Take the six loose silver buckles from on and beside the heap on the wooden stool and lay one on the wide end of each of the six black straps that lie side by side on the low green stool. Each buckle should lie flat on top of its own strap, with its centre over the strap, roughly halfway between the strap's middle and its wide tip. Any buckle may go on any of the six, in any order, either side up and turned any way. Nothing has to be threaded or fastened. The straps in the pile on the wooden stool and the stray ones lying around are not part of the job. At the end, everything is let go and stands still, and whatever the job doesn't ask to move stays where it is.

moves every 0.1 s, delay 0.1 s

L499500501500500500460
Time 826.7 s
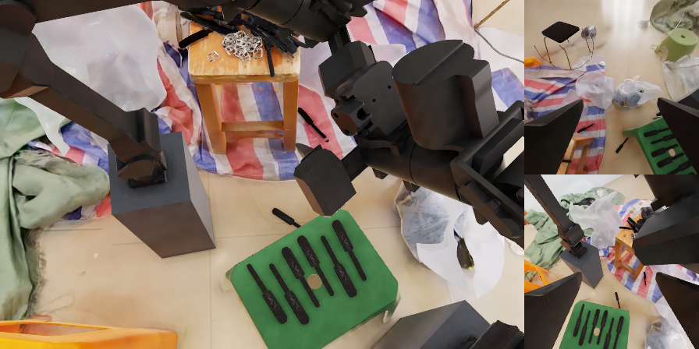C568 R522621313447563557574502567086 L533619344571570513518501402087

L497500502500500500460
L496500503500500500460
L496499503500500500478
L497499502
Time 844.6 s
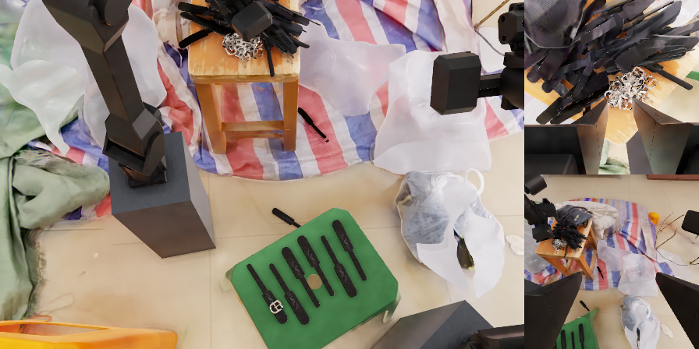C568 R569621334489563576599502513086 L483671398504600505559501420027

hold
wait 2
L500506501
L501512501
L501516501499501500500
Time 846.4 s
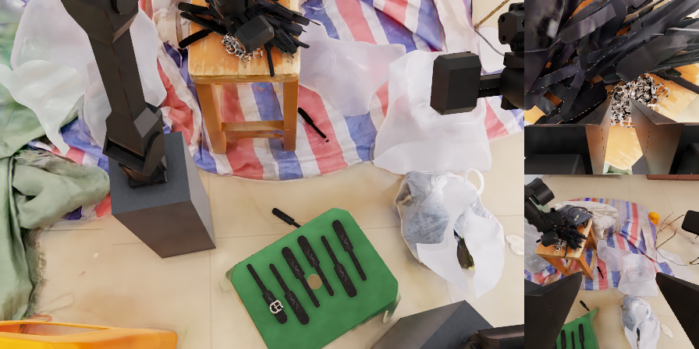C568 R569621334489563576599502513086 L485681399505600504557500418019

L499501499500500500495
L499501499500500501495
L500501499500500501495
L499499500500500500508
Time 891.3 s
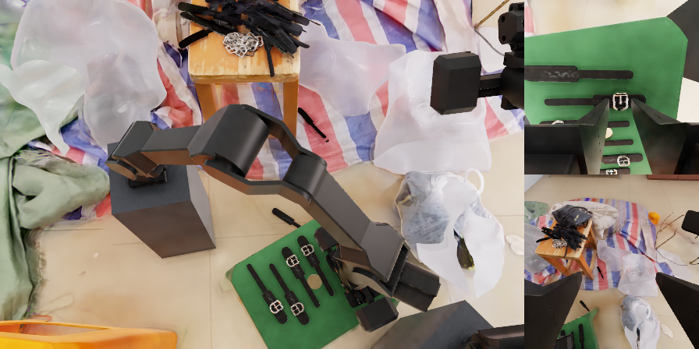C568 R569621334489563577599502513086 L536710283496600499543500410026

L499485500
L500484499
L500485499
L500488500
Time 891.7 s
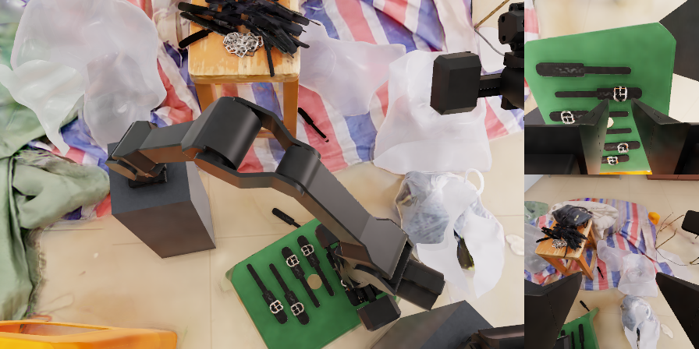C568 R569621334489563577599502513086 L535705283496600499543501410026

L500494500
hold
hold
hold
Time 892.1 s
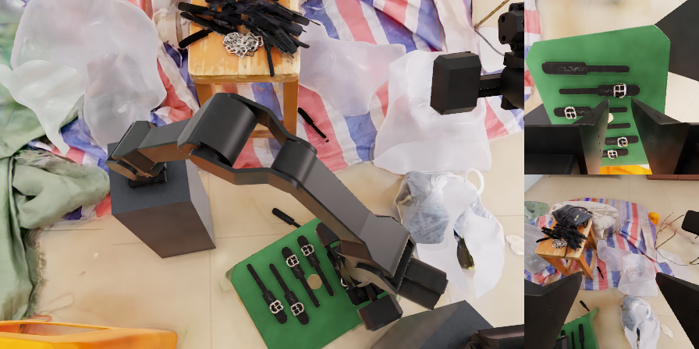C568 R569621334489563577599502513086 L535703283496600499543500410026

L501499503500499500500
L504497512500496500500
L508494524500492500500
L510490538500489500500
L510488550499485500500
L509485560499482500500
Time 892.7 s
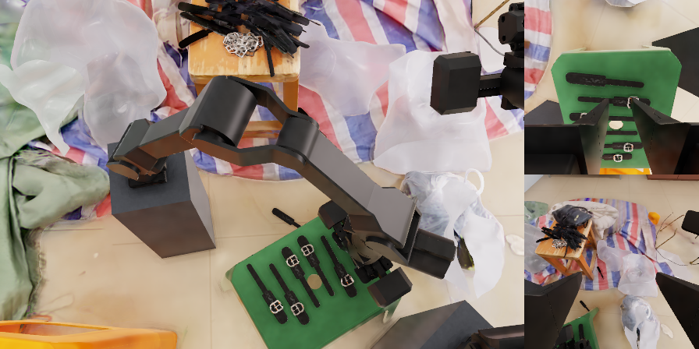C568 R569621334489563577599502513086 L539700294497600498553500415026

L505484568500479500500
L499482575500477500500
L492481580500475500500
L485480583500474500500
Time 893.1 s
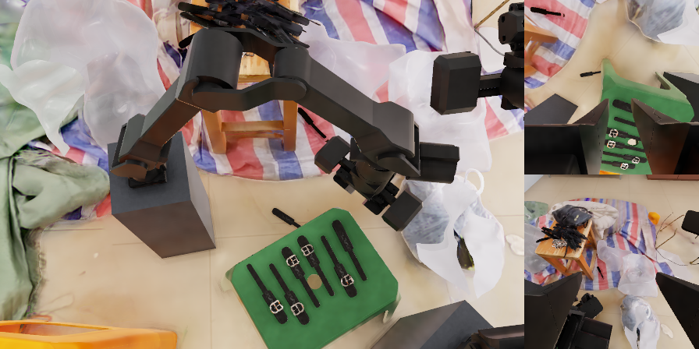C568 R569621334489563577599502513086 L541693321498600497576500435026

L476481583499473500500
L468481581499472500500
L460481577500471500500
L453481570500471500500
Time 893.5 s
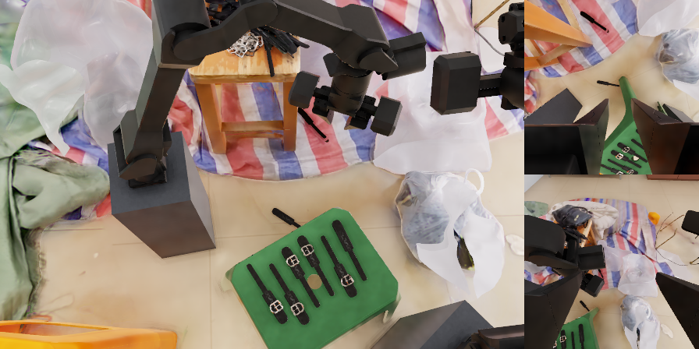C568 R569621334489563577599502513086 L533686350499600496593499463026

L448482563500473500500
L444484555499474500500
L443486546499474500500
L445487537500476500500
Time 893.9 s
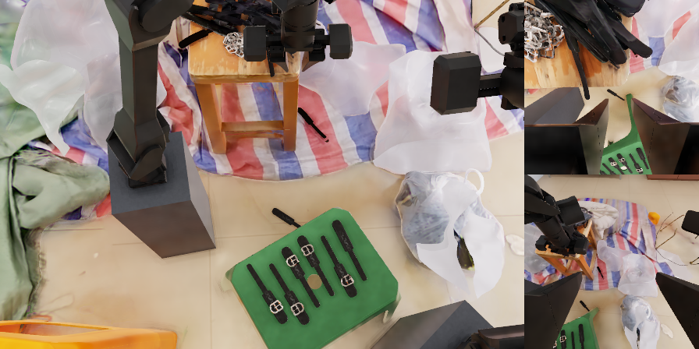C568 R569621334489563577599502513086 L512678379501600495600500506026

L448488529500478500500
L452490522500481500500
L459492515500484499500
L467494510500487500500
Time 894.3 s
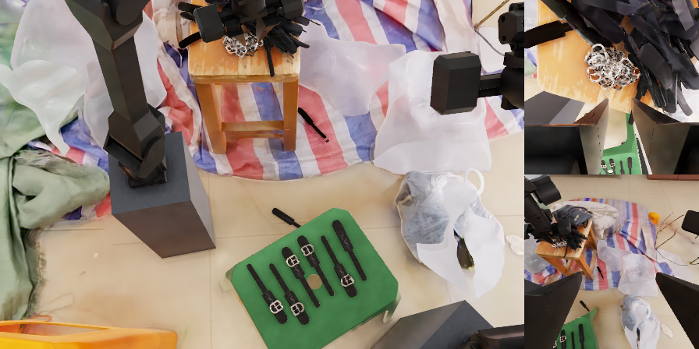C568 R569621334489563577599502513086 L492673390502600496594499535026

L476495507500490500500
L486497504500494500500
L494499501
hold
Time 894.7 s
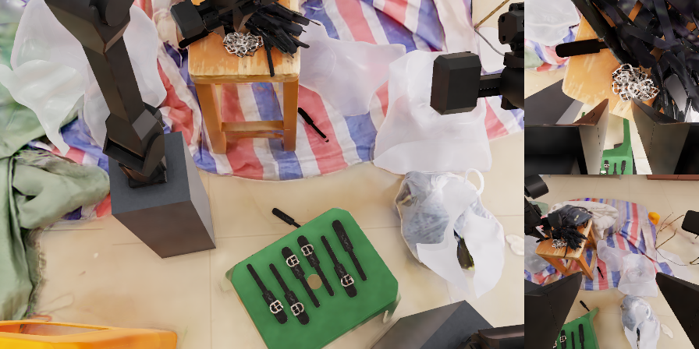C568 R569621334489563577599502513086 L484671393503600496589499546026

hold
hold
hold
L501506501499500500475
L501512502499500500475
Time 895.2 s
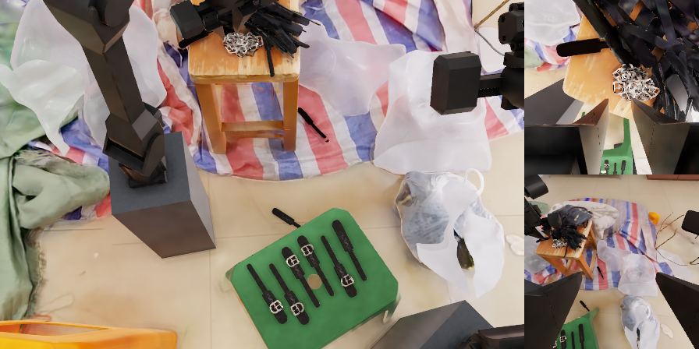C568 R569621334489563577599502513086 L484671392503600496589499546018

L501515501499500500489
L500514501
L500514501
L500515500
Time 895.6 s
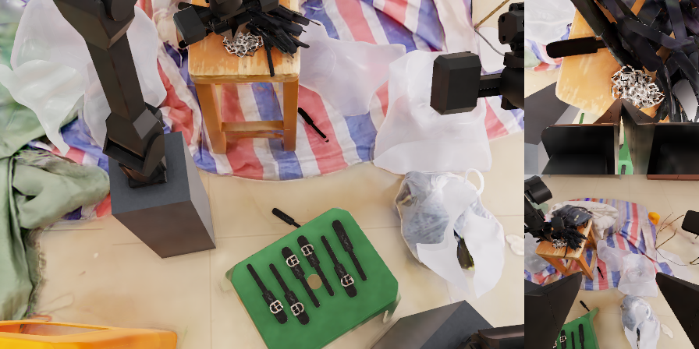C568 R569621334489563577599502513086 L484677393503600495589499546000

L501514499
L500511500
L500508500
L498505498
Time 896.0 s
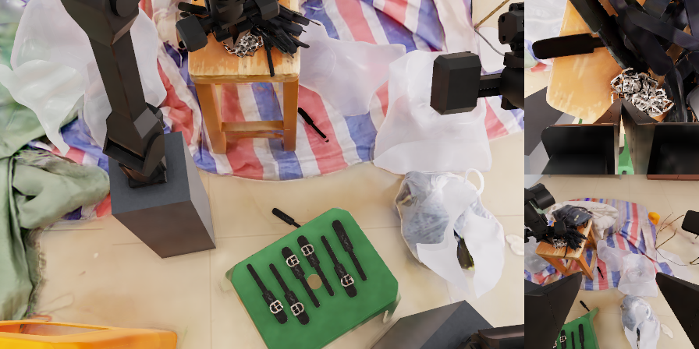C568 R569621334489563577599502513086 L484681393503600495589499546000

L497502496
L496501494
L495501493
L497497495
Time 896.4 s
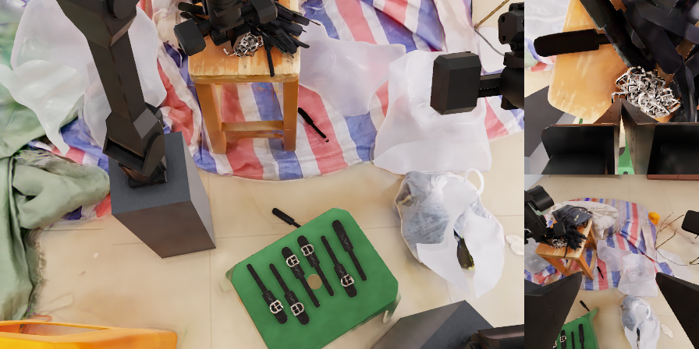C568 R569621334489563577599502513086 L483682391503600495588499547000

L499492498
L500488500500500500526
L500486501501500500526
L500485501501500500521
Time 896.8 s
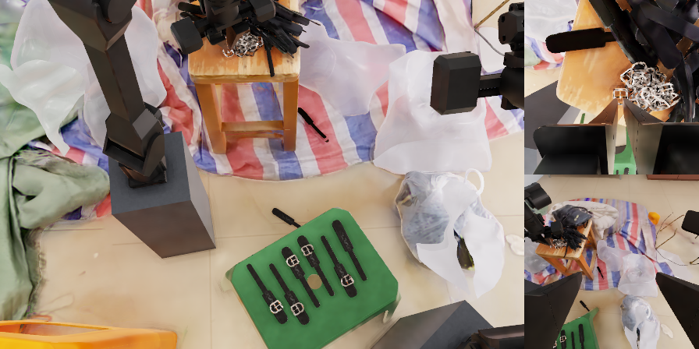C568 R569621334489563577599502513086 L482679390503600495588500547017

L500485500
L500485500
L500491500
L501497500
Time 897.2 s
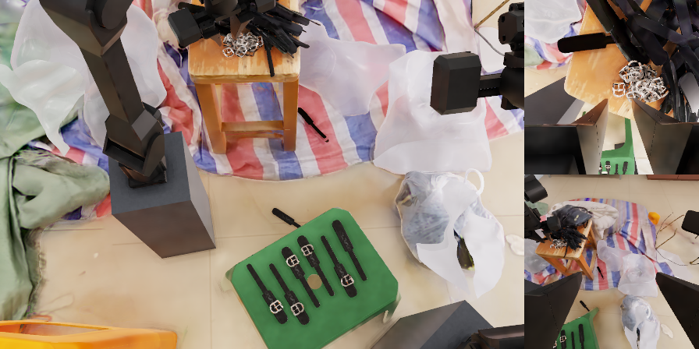C568 R569621334489563577599502513086 L483673390503600495588499547027

hold
hold
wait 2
L498506501499499497500
L495511502498497494500
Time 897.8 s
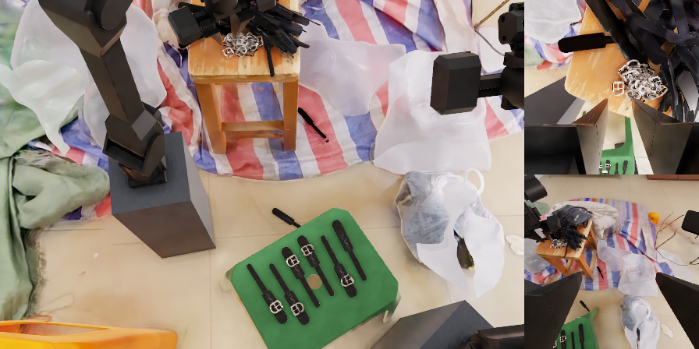C568 R569621334489563577599502513086 L483673390504600495588499547027

L496511502498497494500
L499511501499499497500
L501513500
L501515500
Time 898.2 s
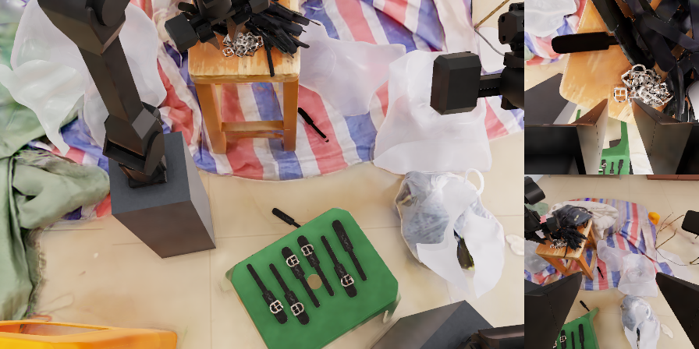C568 R569621334489563577599502513086 L481677391510599494587494550027

L501509500
L501508499
L501509500
L501508500
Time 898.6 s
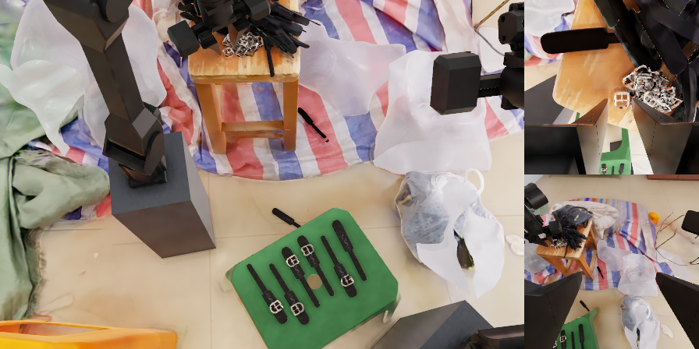C568 R569621334489563577599502513086 L482681391510599493587494549027

L501505500
L500502500500500500495
L500502500499500500495
L500501500499500500495
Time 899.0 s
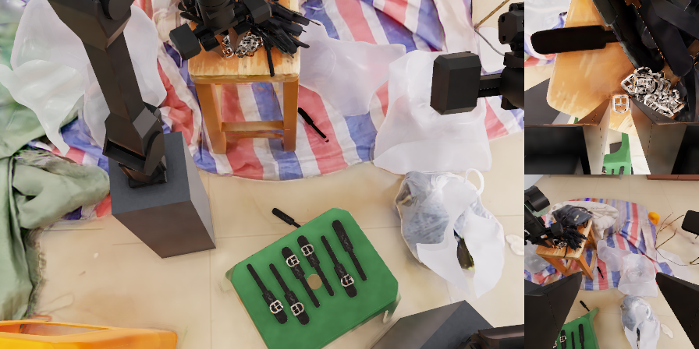C568 R569621334489563577599502513086 L482683391510599494587494549023

L500500499500500500495
L500501500500500500495
L500501499500500500495
L500501500500500500495
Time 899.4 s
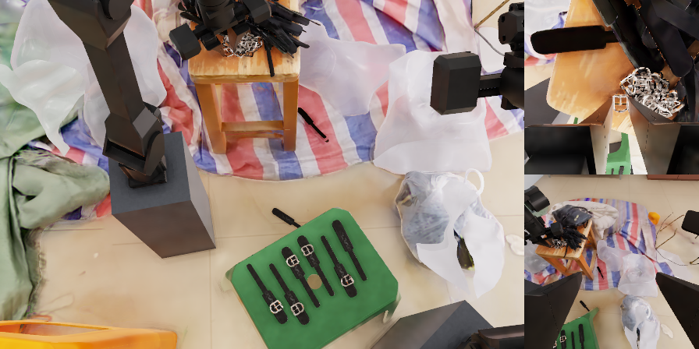C568 R569621334489563577599502513086 L482683391511599494587494549017

L500501500500500500495
L498498499500500500508
L497495497
L496491496
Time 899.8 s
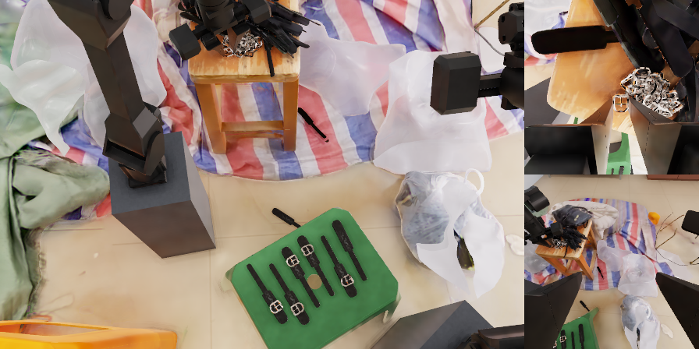C568 R569621334489563577599502513086 L482683391511599494587494549016

L496487496
L497485499
L499484501
L500484501
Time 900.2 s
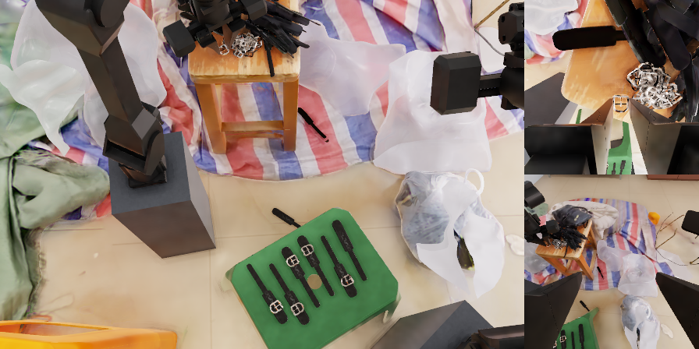C568 R569621334489563577599502513086 L480678389510599493587495550017

L500484501
L499484501
L499487501
L500493500
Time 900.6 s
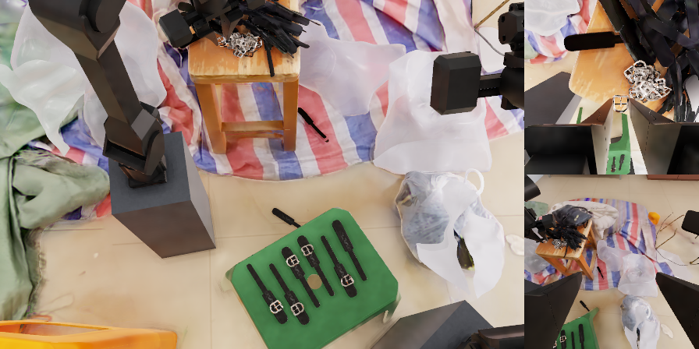C568 R569621334489563577599502513086 L480673390510599493587495550017

L501497500
hold
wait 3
L503500500500502500500
L510502499500505500500
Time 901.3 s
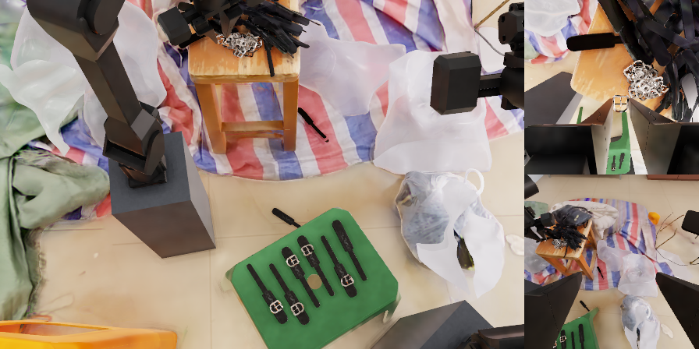C568 R569621334489563577599502513086 L480671390510599493587494550017

L521505496501510500500
L531507492501515501500
L540510488501520501500
L547512482501523501500
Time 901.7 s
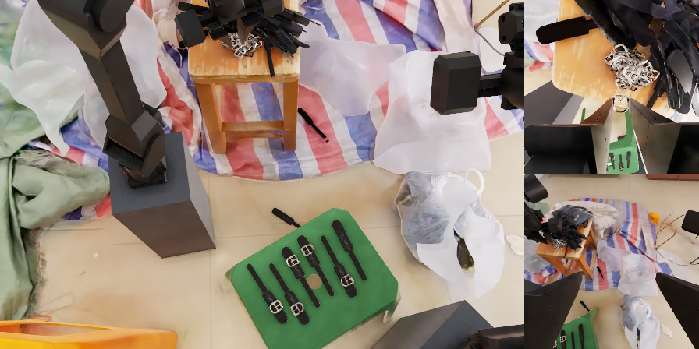C568 R569621334489563577599502513086 L489673387509599492594495535017

L553515475501526501500
L557517467501529501500
L557518458501532501500
L557520448502533501500
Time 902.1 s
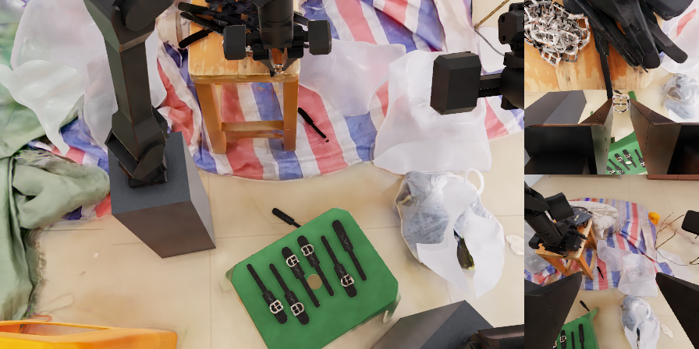C568 R569621334489563577599502513086 L509680375504599490600496497017

L553521440502533501500
L547522434502533500500
L541522429502533500500
L533522426502532500500
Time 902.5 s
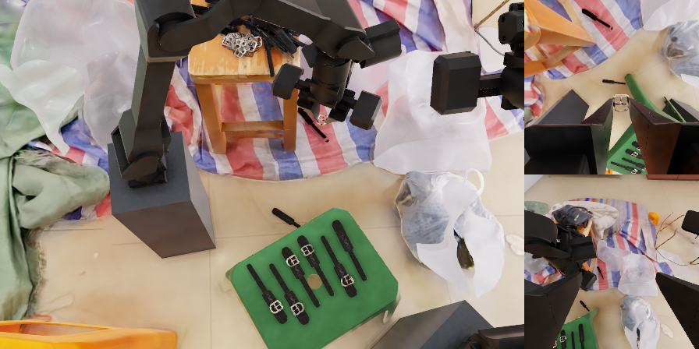C568 R569621334489563577599502513086 L526687354499600492591497458017

L524522426502530500500
L516521429501528500500
L509519435501525500500
L504517443501522500500
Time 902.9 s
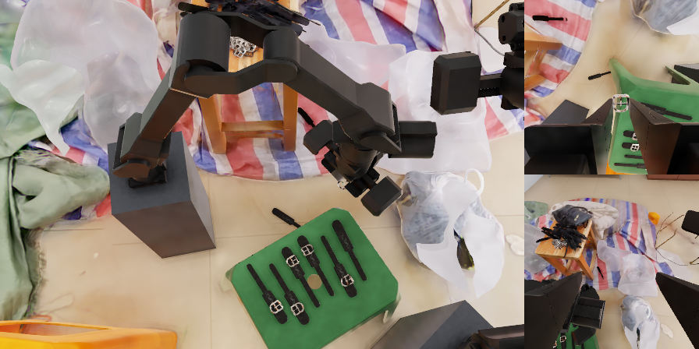C568 R569621334489563577599502513086 L535697322495600495561499421017

L501514454501517500500
L499510466501513500500
L499506480501507500500
L500502492
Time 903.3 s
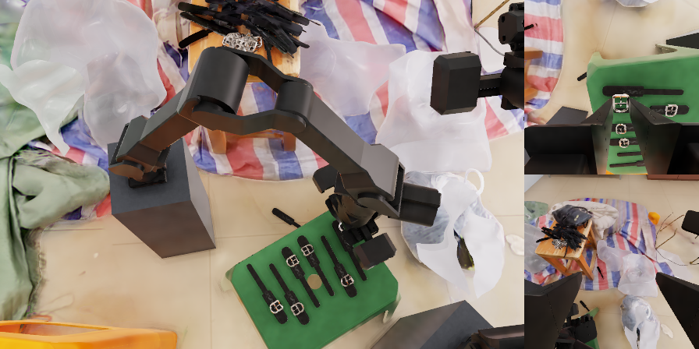C568 R569621334489563577599502513086 L535703306494600497542500409017

hold
hold
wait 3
L500506500
L500512500
